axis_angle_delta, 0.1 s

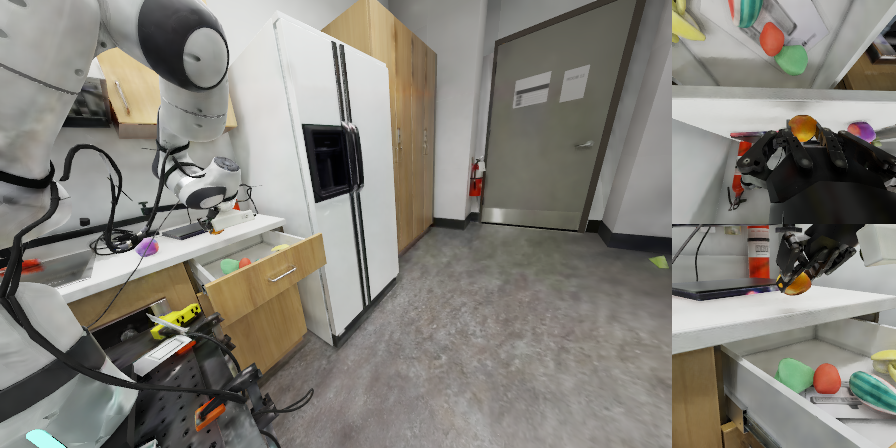R 470 -340 248, 72 10 -69, -12 99 2, 42. Camera -439 -182 449, 71 -63 -30, -69 -71 -13

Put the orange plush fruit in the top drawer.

position: -0.6 0.4 0.1; rotation: 0.14 0.95 -0.27 1.5; gripper: 0.2
